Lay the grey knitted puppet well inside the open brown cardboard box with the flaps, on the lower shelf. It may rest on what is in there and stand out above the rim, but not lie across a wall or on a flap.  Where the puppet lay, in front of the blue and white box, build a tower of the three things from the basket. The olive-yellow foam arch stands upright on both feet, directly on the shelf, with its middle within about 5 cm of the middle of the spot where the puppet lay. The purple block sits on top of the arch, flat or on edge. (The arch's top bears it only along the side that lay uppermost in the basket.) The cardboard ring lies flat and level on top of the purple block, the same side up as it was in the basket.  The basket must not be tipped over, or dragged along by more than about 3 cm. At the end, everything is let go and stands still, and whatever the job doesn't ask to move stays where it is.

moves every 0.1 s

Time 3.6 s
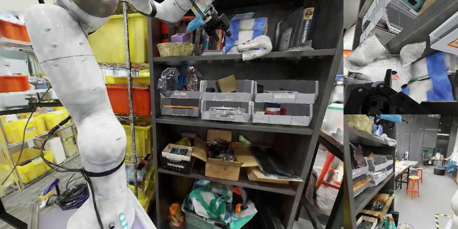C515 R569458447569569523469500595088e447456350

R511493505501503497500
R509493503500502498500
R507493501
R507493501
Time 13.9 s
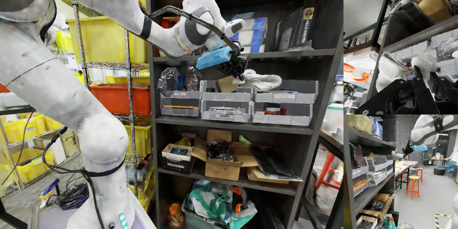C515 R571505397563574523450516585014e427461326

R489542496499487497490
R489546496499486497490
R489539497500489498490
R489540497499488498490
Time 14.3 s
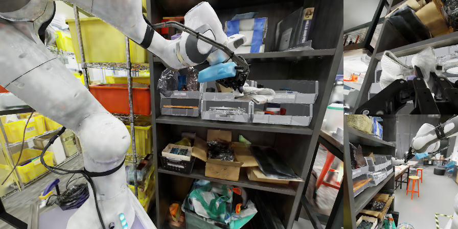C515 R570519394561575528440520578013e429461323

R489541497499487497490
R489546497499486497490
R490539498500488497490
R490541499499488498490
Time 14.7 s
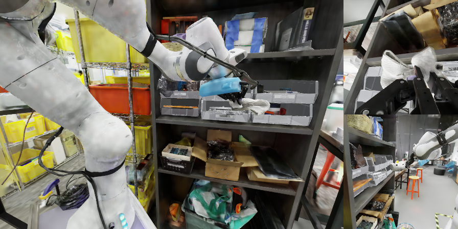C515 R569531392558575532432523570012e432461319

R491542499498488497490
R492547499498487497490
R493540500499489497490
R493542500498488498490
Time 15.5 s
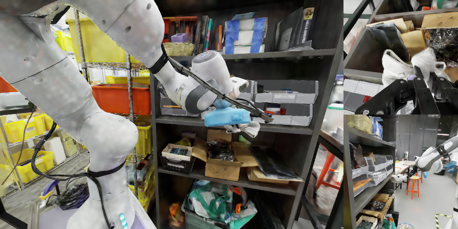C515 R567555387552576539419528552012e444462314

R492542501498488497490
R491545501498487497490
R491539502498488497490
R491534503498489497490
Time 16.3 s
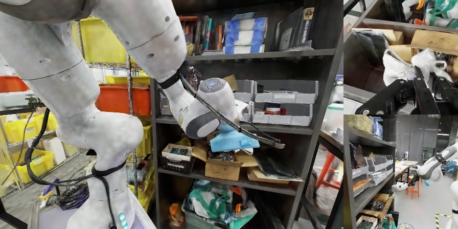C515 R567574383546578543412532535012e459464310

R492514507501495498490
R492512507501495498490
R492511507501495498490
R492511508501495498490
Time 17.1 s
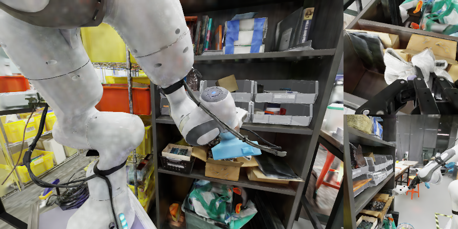C515 R566580382544578544411533530012e464466309

R494501509502498498490
R493500509502498498490
R493500509502498498490
R493501509
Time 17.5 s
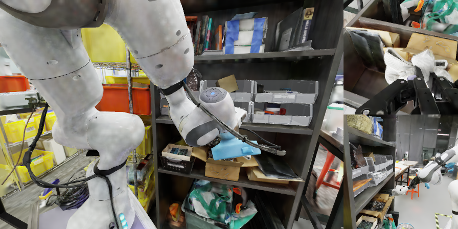C515 R566580383545577545411535529012e464466309

R494501507
R496500504
R498499502
hold
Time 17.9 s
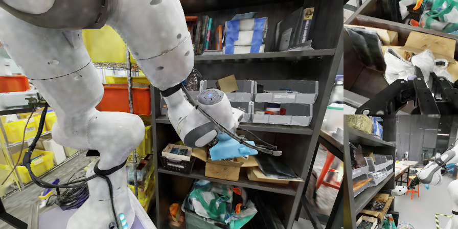C515 R564580384545577546411535529012e465466309

hold
hold
hold
hold
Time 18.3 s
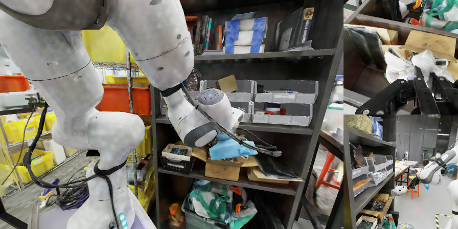C515 R564580385545576546411534529012e465466308

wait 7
R502504506499498500490
R504508513
R508515525499495499490
R514518536499494497490
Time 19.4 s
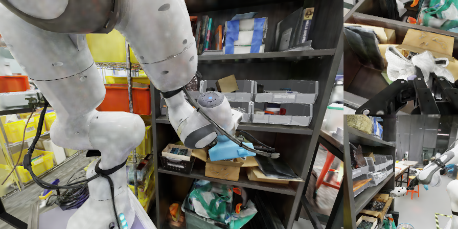C515 R564583388543576548410533528011e469467309

R518520539498493496490
R521520541497493495490
R523519541496494495490
R525518541496494495490
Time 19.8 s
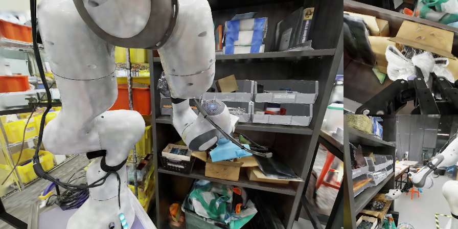C515 R566590401540576551408534522011e484470315

R523512531497496495490
R523509532498496496490
R524509534499496496490
R525511540499495497490
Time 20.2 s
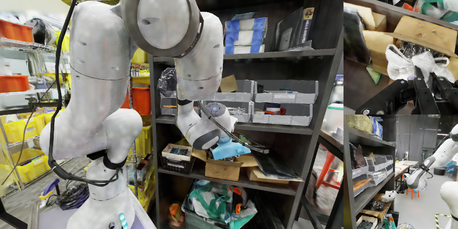C515 R570594410539577551408535517011e493473324

R522508535500496497490
R522509539501496498490
R522510541502495498490
R524513545502495499490
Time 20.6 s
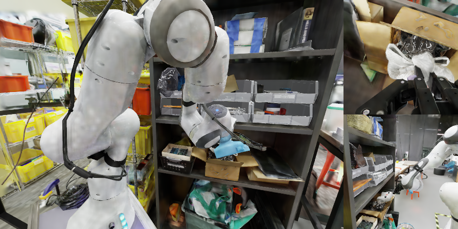C515 R573598420536576553407535513011e500477330

R522510538502496499490
R523514539503496500490
R524518539504496500490
R526522542505495501490
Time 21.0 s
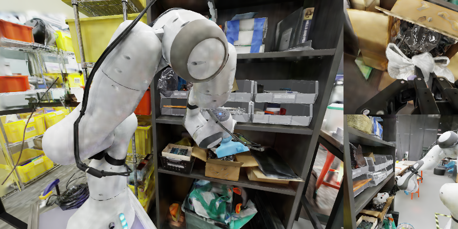C515 R576603430533575557406533511011e508484333

R523518536504496500490
R524521537505496501490
R525523538506497501490
R526526542508496502490
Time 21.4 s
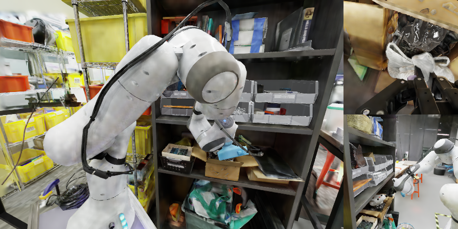C515 R579610438529573561405529510011e516494335

R524520536507497501490
R523524534505497501490
R521525531503497501490
R520524530501497500490
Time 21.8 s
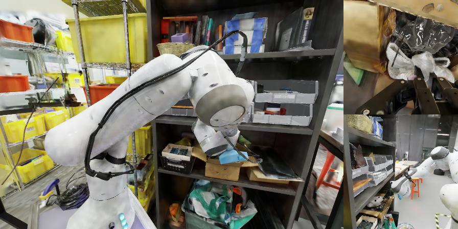C515 R583618445526571565404525511011e522505335

R517521530501496500490
R514518528500496500490
R512515525500496499490
R511512521499497499490
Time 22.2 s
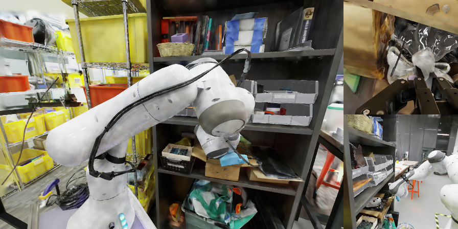C515 R585624449524571566403523510011e525512338

R510510518499497499490
R509508516498497499490
R508507516498497499490
R508509517498497499490
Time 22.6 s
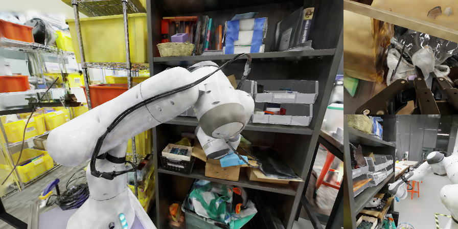C515 R586627450523572565403522510011e526513340

R508510518498497499490
R508508518498497499490
R507506517
R507504517499498500540
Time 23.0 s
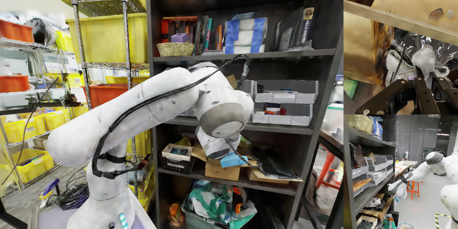C515 R586628451523573565403523509011e526514342

R506503516500498500540
R506503515500498500540
R507500514500499499540
R507497511500499498531
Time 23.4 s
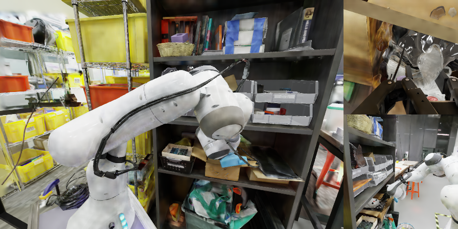C515 R587630454521573565403522508042e526516343

R506495506500499498523
R504496502499499499514
R502497498499500500506
R500498496
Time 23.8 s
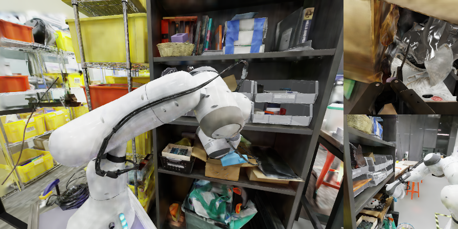C515 R588629455522573565403523507060e527516345

R499498496
R499497497
R498497497
R498497497
R498497497
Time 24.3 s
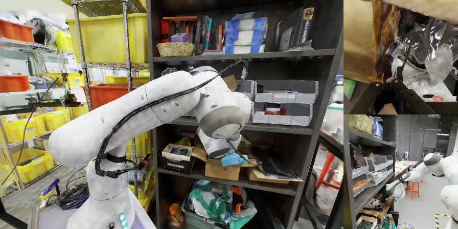C515 R588629455522573565403523507060e527516345

R497498498
R497499498
R497500498
R498501498
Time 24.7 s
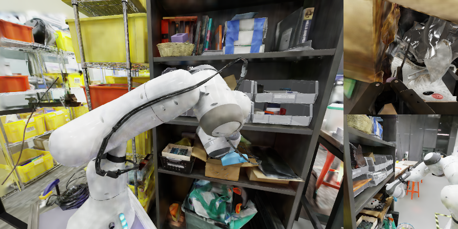C515 R588628455522573565403523507060e526515345

R499501498
hold
hold
hold
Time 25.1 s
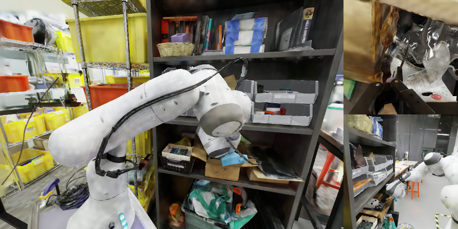C515 R588629454522573564403523507060e526515345

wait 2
R499498500
R498496499
R495492497
R493487495
R489475489504502500500
R486465485507504501500
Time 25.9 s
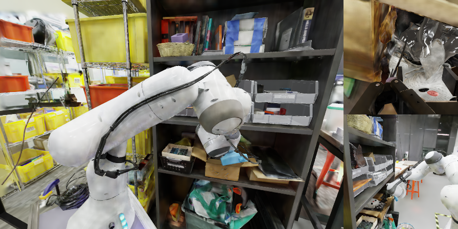C515 R586626453522573565403523507060e525512342

R481450476512508502500
R477439468515511503500
R471434462514511503500
R465432459512509503500
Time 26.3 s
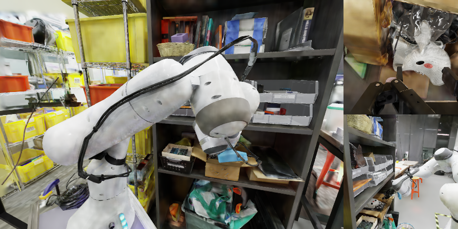C515 R581611444525566571403518518060e521506326

R461432460510507503500
R459432461508506503500
R460431466507505502500
R460430471506505502500
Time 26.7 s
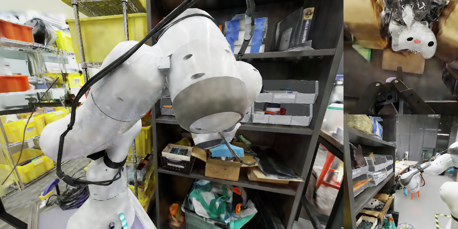C515 R570592433527561575404513525060e509496310

R461429479505504502528
R461429485505504502528
R462428492504504501526
R464428497504504501517
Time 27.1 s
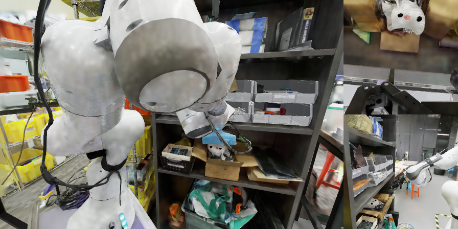C515 R559571429529557577405510529084e492485301

R465427501503504501508
R467427503503505501500
R469427503504505501500
R471426503504505501500
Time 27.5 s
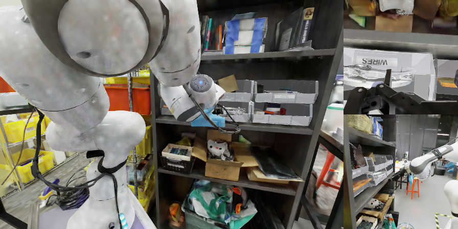C515 R548551431530555578405508532088e474476298

R472424503505505501500
R472421503506505501500
R471417503507505501500
R470414503508505500500
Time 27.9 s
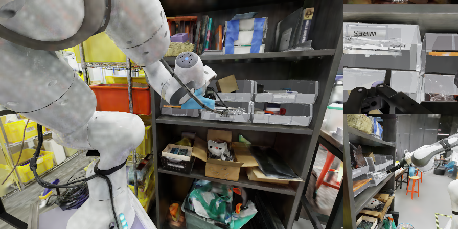C515 R539532433533554578407505536088e457472297

R479432500507504500500
R478431499507503500500
R476426499507503500500
R472414501508504500500
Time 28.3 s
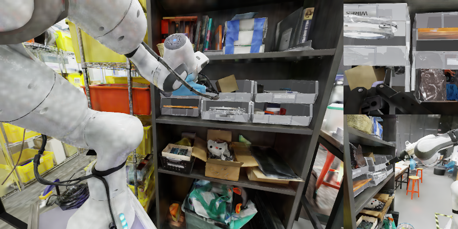C515 R531517435534552578408503538088e445473295

R479427500507503499500
R478425499507504499500
R477423499507504499500
R472413501507504499500
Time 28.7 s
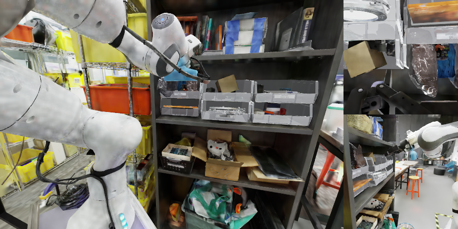C515 R524501437536549579409501541088e436475293

R479428499506503499500
R477425499506504499500
R475422499507504500500
R471414503507504500500
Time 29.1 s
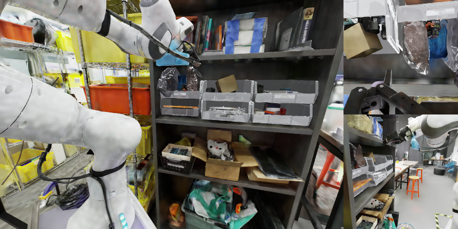C515 R517485438538546580410499543088e430476293

R478429502506504499500
R478428504506504499500
R480429513506504499500
R479423522507505499500
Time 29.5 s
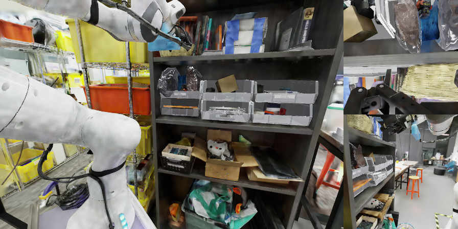C515 R510469441540543581411496545088e426476295

R482422537507505499500
R486424549507505500500
R493441540505504500500
R496443544505504500500
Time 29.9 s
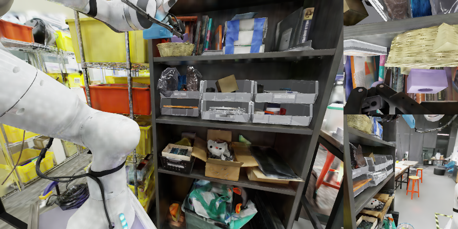C515 R505456453542540581413494548088e425470305

R496440547506504500500
R495446536506504499500
R495455523505503499500
R497465510504502498500
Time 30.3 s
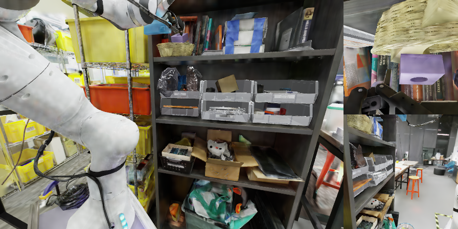C515 R505449463544539581414492550088e427464315

R497470501504501498500
R495471497504501498500
R493472496504501498500
R494476496503501498500
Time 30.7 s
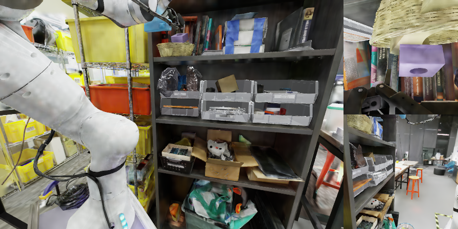C515 R505444464544537582414492551088e427464316

R495485497
R497494497
R499500498
R500503499
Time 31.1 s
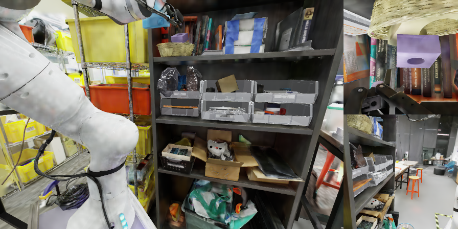C515 R504441463545536582414492551088e426464316

R500503499
R500503499
R500502499
R500502499
R500502499
R500502499
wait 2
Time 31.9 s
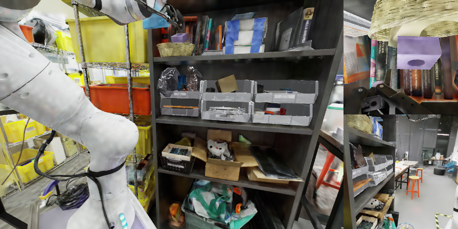C515 R504441463545536582414492551088e426464316

hold
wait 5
R504504507501501501500
R507508514501501502500
R510510521
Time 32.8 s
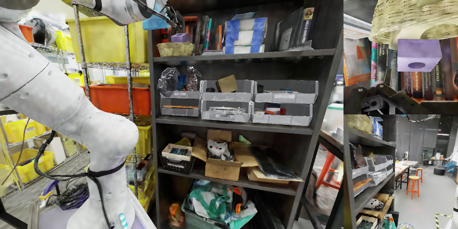C515 R505443463545537581415491552088e426464317

R513510527
R515508530
R516507531
R516504532
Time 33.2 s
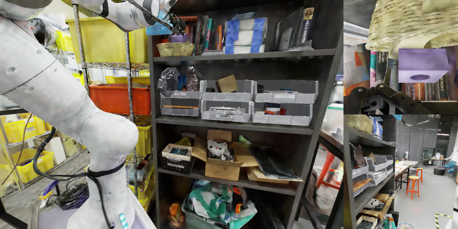C515 R508448469545538581415490552088e428462321

R516502532
R513499528
R511497524
R507494518
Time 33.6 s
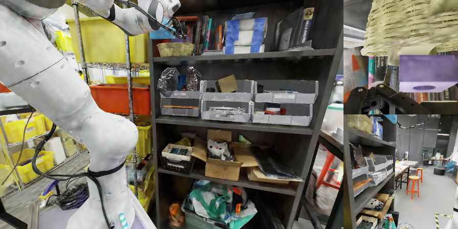C515 R511450475545538581415490552088e431460325

R505492514
R503491511
R502492509
R502492509502500499463
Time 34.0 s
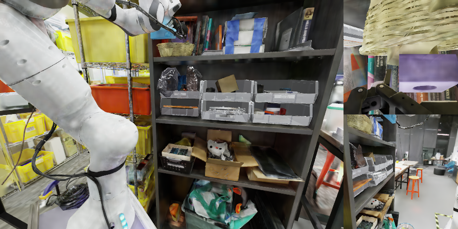C515 R512450475545538581415490552087e431460327

R502493509502500499463
R502494508501500499465
R502497506501500499475
R501483501500501500484
